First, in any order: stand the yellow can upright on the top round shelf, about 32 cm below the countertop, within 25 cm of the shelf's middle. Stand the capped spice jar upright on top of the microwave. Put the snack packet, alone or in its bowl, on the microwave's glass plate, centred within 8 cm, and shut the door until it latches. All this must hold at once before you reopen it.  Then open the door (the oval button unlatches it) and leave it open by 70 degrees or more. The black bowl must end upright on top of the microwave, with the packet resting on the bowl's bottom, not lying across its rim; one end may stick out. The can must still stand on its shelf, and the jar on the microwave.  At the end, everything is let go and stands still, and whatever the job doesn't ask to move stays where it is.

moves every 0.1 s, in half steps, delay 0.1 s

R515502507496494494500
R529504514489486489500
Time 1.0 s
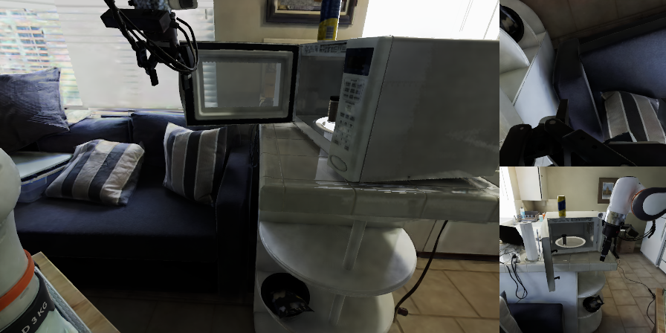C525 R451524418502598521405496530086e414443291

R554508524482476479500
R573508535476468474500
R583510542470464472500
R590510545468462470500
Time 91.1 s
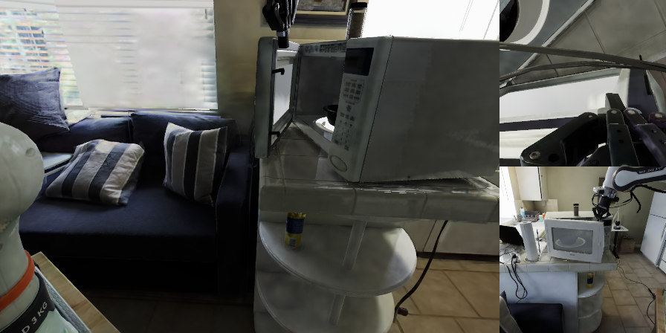C525 R517496414517595524450530419000e433443303

R388510528516508495500
R392508530516508495500
R392508534516508495500
R395508538518510495500
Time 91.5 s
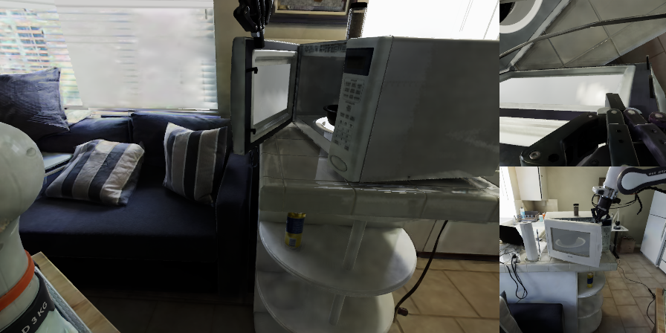C525 R504496419521594528448535422000e430443297

R401508537518510493500
R403508541518510493500
R405508545516510493500
R409508547516510493500
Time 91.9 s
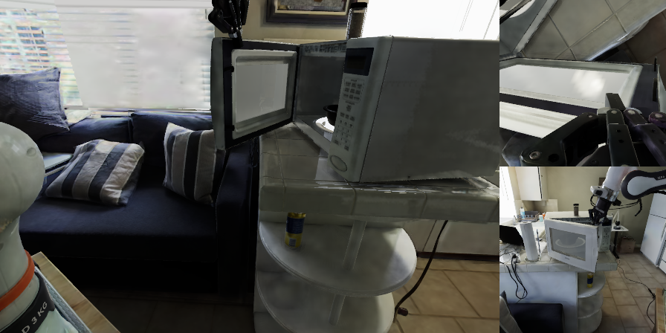C525 R493497426526591531445541427000e428443295

R412508553516512493500
R414508557515512491500
R420508558515512491500
R423510566515510491500
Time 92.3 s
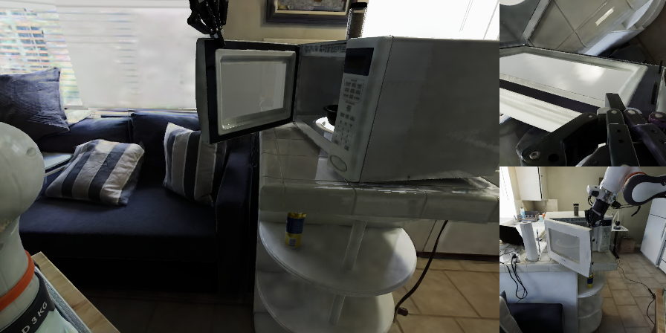C525 R479496435533588535443548434000e425443297

R427510572515510491500
R433510575514510493500
R438508581514512493500
R440504589513512491500
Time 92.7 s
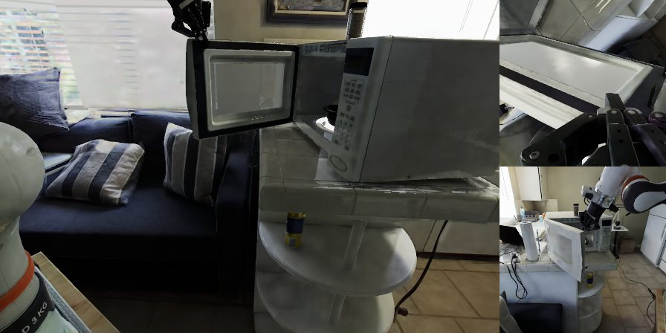C525 R469498444539584537441554439000e424443302

R445502590513512491500
R447502596511510491500
R449502598512508493500
R455502594510508493500
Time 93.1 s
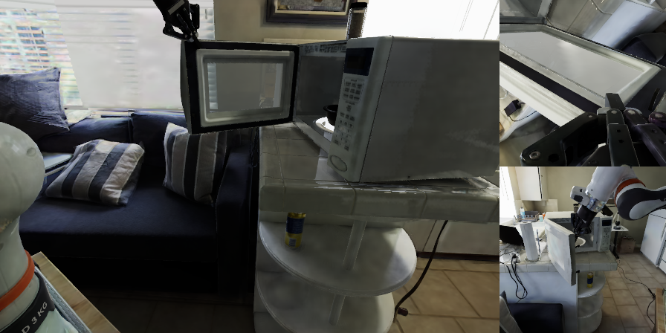C525 R462498456545580539441560446000e423443310

R467502573506506496500
R473500562504506498500
R476500552
R475498546502504498500
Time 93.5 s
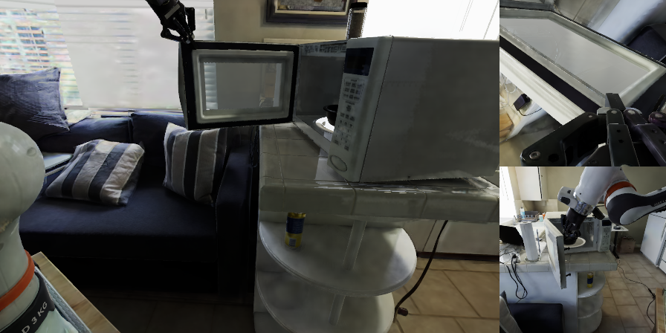C525 R458498465547578540441562449000e423444319

R475498542
R477500536
R478500530502502498500
R480500526
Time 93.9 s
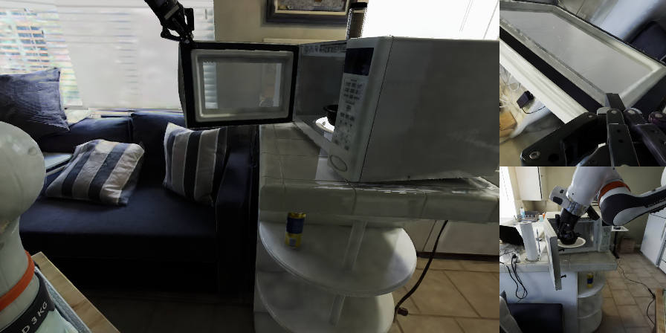C525 R457498470548578540441563450000e424446324

R480502524
R480502522
R480502522502502500500
R481502515
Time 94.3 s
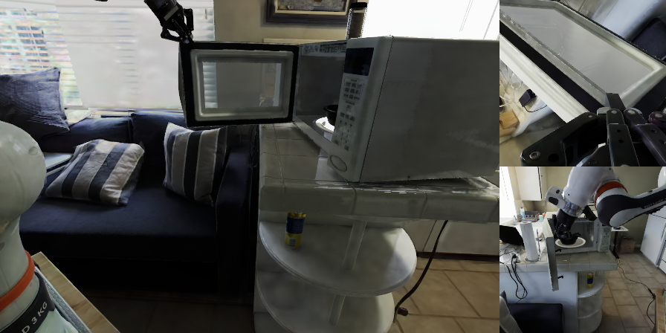C525 R455498473549577541441564451000e424447327

R483502509
R484502505
R486502501
R486502501
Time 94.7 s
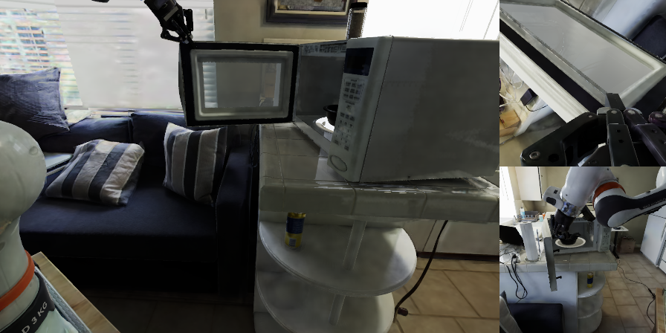C525 R455498475549577541441564452000e424447328

R486502501
R488502501
R492502501
hold
hold
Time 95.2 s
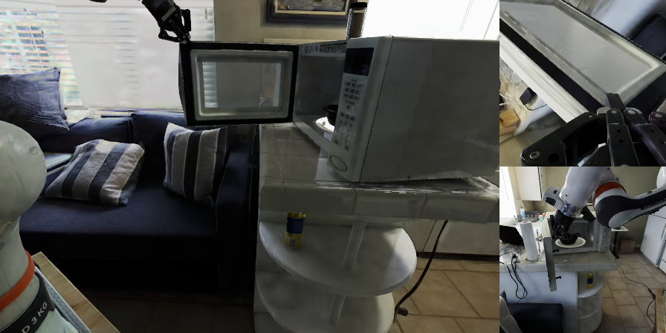C525 R453498475550577541441564452000e423447328

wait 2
R516500477
R533500453
R551504430
R564506411500500498500
R567506401
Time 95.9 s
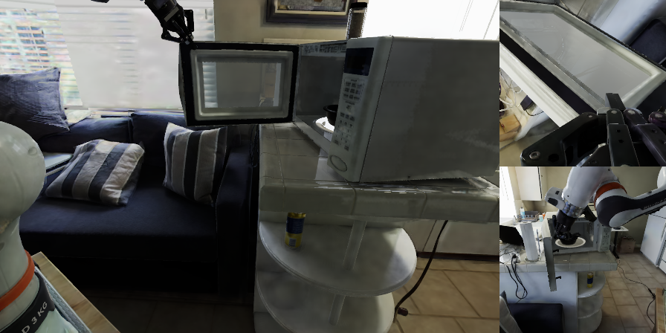C525 R457499471551577539440564453000e424446326

R550506418
R555514428502500498514
R562524437504504498500
R574532442504506496500
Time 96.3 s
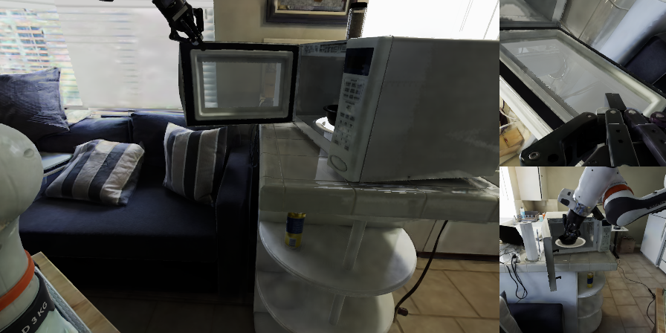C525 R467499462553576537439565454006e424444318

R559528454504504498493
R562534469506510498500
R565536481508514495500
R574544493508518493507
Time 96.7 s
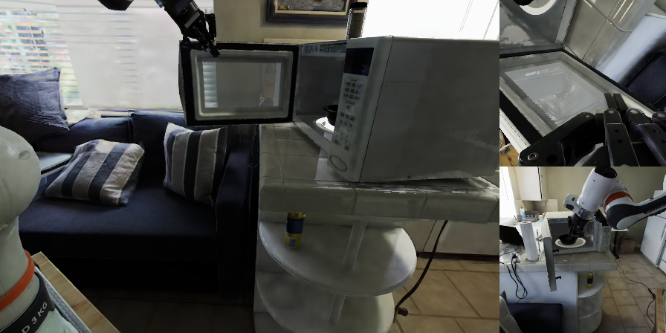C525 R477503456557575534438566457004e425444317

R560540500508514495507
R563546509506514498512
R567546517508516495507
R578546524508520493506
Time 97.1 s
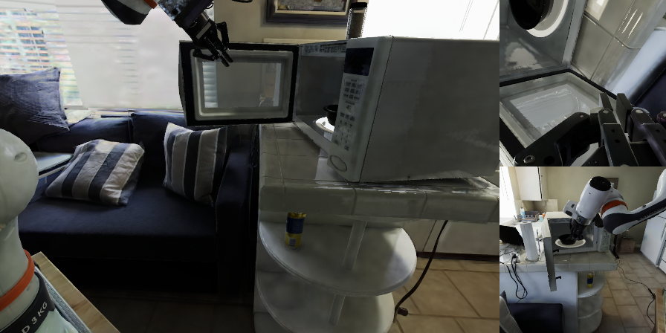C525 R487509455563572529437569464015e427445320

R564538525506516496500
R568540527506518496507
R572540529506520494507
R582544528505524492506
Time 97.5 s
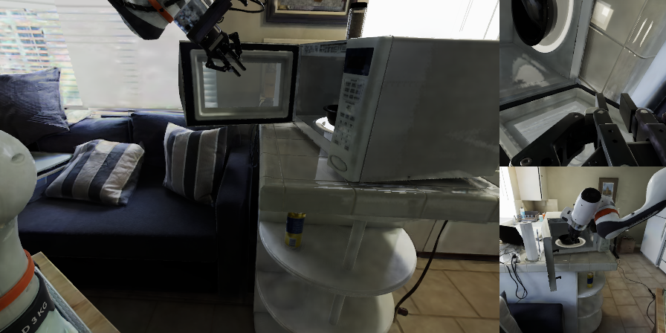C525 R497515458569569523436572474025e430448329

R568536521504520494500
R570538523504520496506
R574538523504520494506
R584540522503522492505
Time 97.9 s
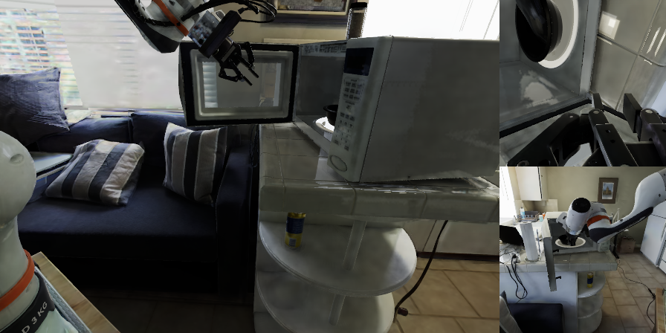C525 R506521460573566517436575481029e432451336

R570534519502518494500
R574534519502518494504
R580532518502518494500
R590534517504518494500
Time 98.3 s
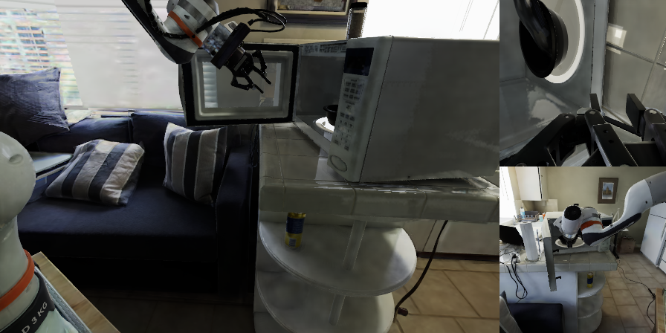C525 R516526462576564510437577488034e436456344

R575528516502514496500
R579528514502512496500
R583526512502512496500
R589524511502512496500
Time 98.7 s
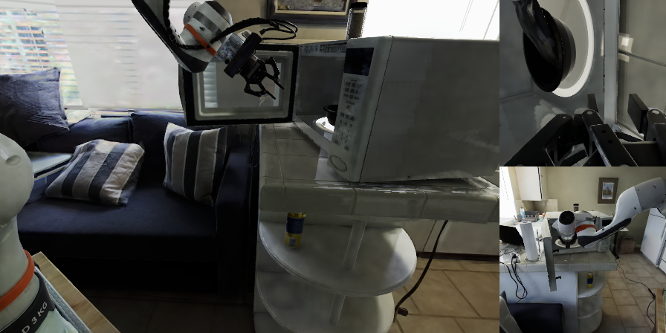C525 R529531464579561504439579494036e440462352

R575520508502510496500
R569518509502508498500
R559516508502506498500
R553512506
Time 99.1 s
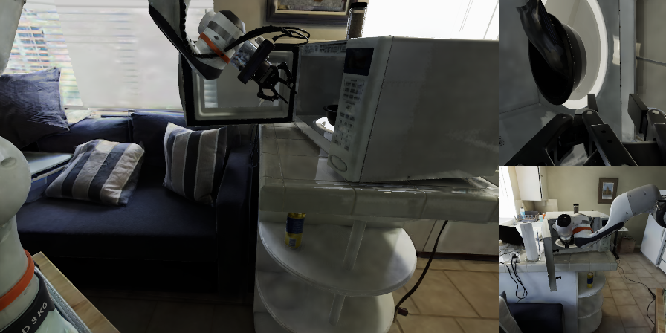C525 R539534465580560501440580497036e443467356

R546510505500504500500
R540510503
R534508503
R528508502500502502500
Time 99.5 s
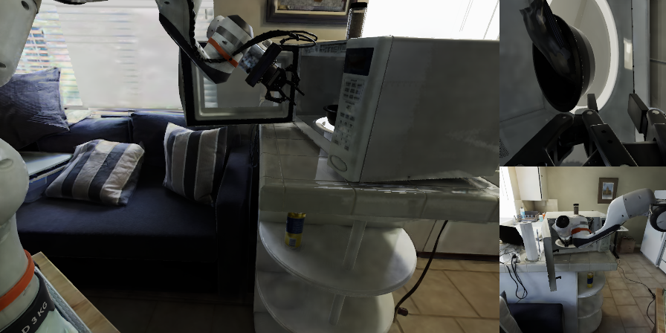C525 R545535465581558499442581499036e446471358

R526508502
R524508502
R524508500
R520508501
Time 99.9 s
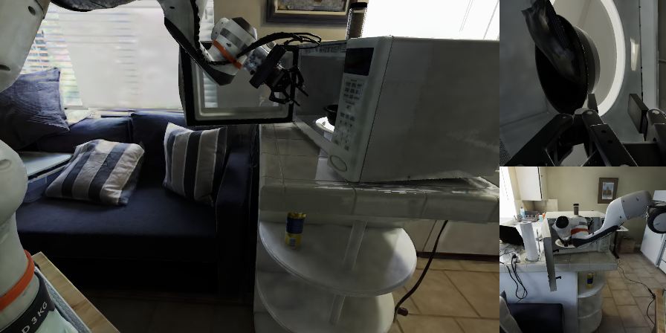C525 R548535465582558499442582500036e447472359

R514506499
R508506501
R504506502
R504506500
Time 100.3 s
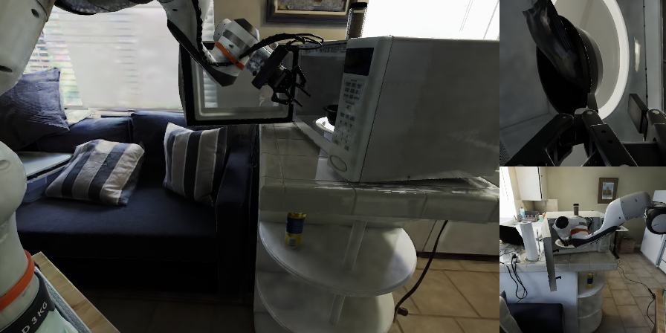C525 R550535465582557498443582501036e448473360

R504506500
R502506500
R502504502
R500502504
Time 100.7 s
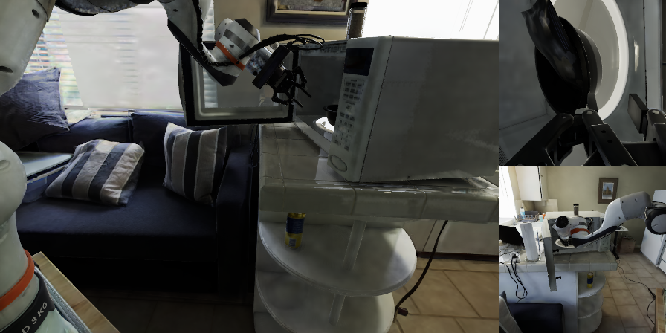C525 R550536464581559498441581500036e448473360

R500502504
hold
hold
hold
